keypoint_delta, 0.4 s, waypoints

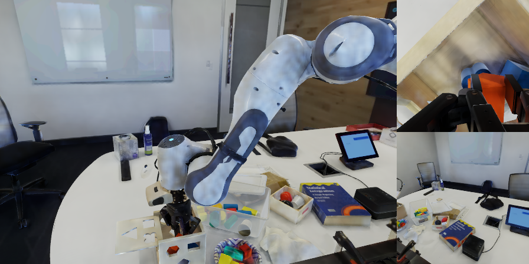R -41 575 592, 6 99 10, 88 -1 -47, 28. Camera 667, 1 35 94, 100 -2 0

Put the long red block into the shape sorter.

R494508501522498494472500521
